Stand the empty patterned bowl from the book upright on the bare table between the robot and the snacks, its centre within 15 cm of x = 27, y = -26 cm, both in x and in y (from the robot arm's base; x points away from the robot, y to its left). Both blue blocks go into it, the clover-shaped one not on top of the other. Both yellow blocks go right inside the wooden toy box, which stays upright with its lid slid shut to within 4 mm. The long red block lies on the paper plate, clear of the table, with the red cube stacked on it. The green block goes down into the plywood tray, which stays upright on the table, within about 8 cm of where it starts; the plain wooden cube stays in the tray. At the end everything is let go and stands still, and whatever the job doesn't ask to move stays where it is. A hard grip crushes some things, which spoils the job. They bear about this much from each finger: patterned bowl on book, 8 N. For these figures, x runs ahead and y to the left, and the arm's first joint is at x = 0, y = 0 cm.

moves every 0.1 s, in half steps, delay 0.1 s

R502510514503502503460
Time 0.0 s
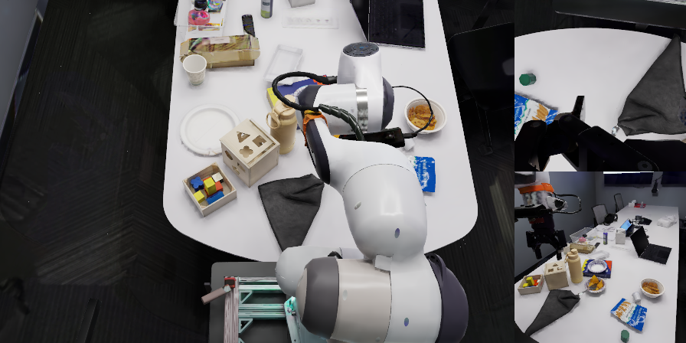C563 R563746379514596476402510486088e542651280

R505518528505506506460
R510544570514514515460
R515566604519522523460
R521590637523528530463
R526602657523532533472
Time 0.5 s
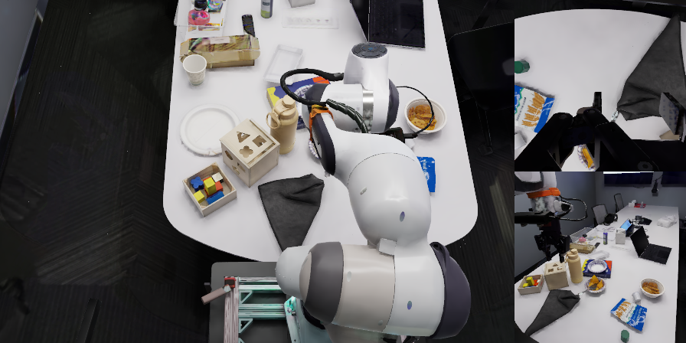C563 R564753390504599485400503494049e544649289

R531606671521534537481
R534608679521532537490
R535608684519532537500
R535610687519530537500
R535610689519530537500
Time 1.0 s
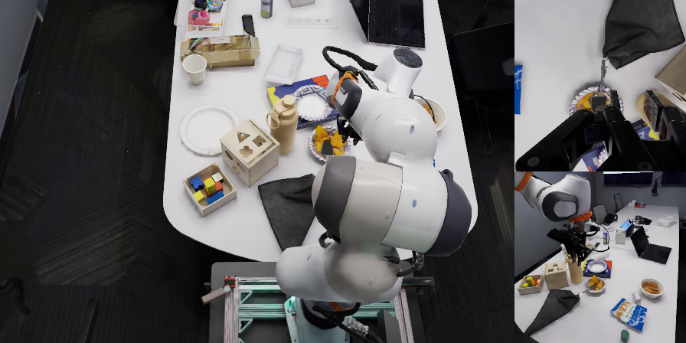C563 R567772418477597502404477514030e549648319

R536612691519528537500
R540614692517528539500
R543614692517526539500
R542614688516524540500
R534610685514522544500
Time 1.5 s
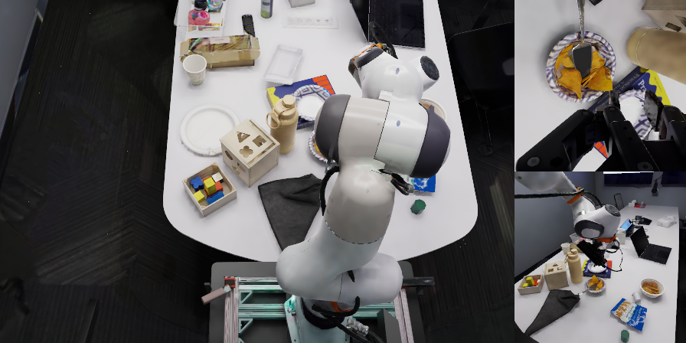C563 R572791448457588519417453529030e555661352

R530600669513518543500
R527590655513516540500
R524574625510512531500
R519560603509508524500
R505554575509504516500
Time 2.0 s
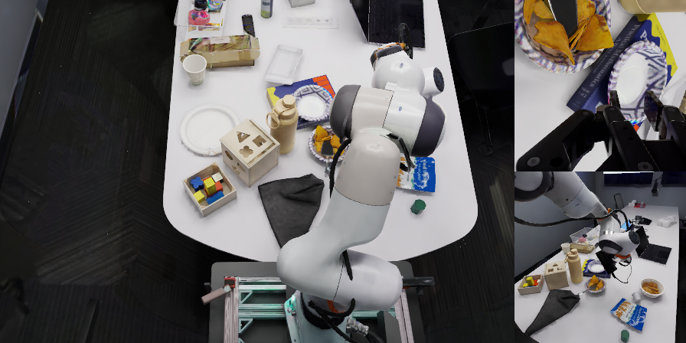C563 R577809470443577528432436535030e565682372

R491554558507502510500
R482544542507500507500
R479532533505500506500
R489516527507500504500
R498502524507500502500
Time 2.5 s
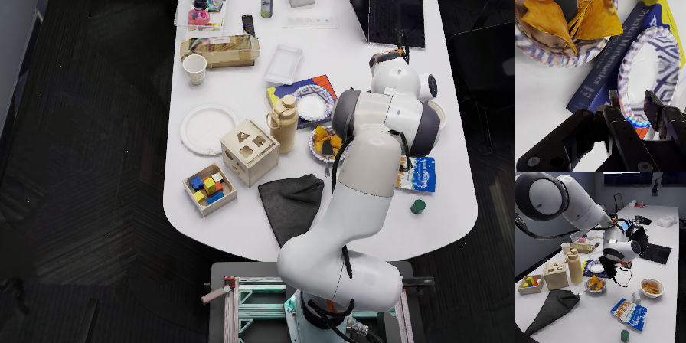C563 R574818475440574528434433535030e567692377

R504496521507502502500
R504492519506502500500
R504494516
R504494516
R504496513
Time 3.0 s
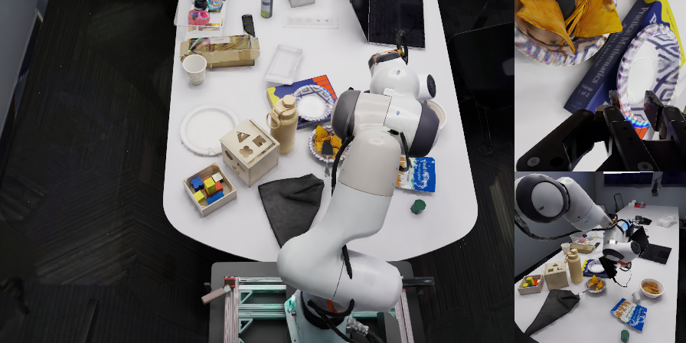C563 R574818477439574529435433534030e567693378

R503498509
R503502506
R503502503
hold
hold
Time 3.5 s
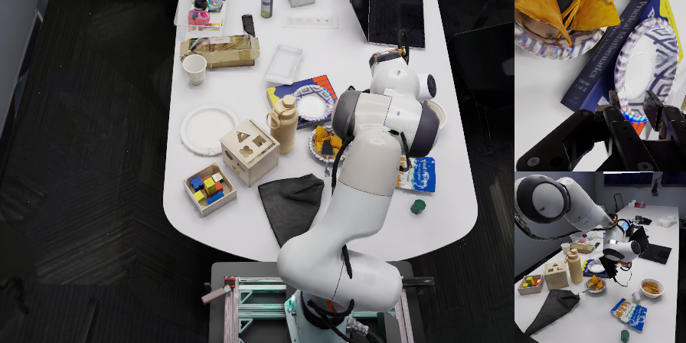C563 R574818478440573531435432534030e568694378

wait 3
R493512501503500503500
R489524502507500504500
R481538506507500504500
R476548509507500504500
R473546512
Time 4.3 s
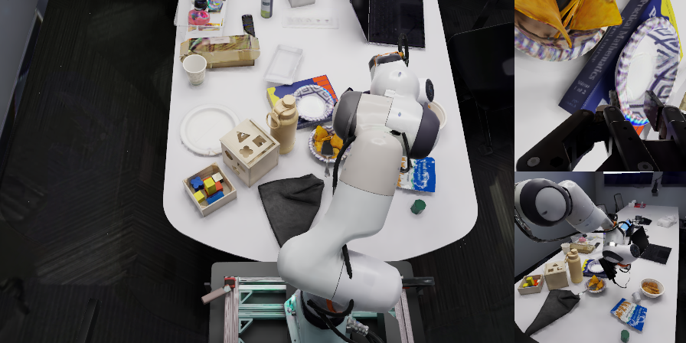C563 R572822479438571533436430532030e569696379

R473540517
R474532519
R474526522
R472524520501500499491
R472524520500500497491
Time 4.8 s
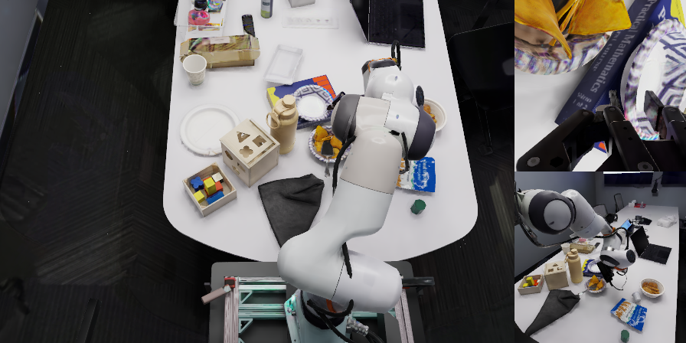C563 R567828481437570534437428531029e568701381

R474522516500498497493
R475520515
R484514509499500499495
R493510507499500499494
R494508505499500499494
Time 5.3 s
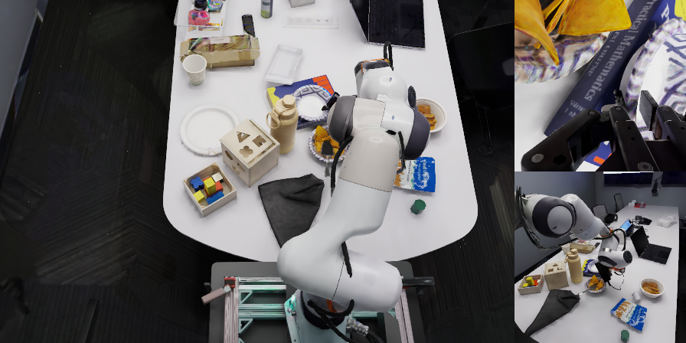C563 R563831483437570534437429530016e567704382

R494506505
R491508505
R489510505
R489510505
R489512505
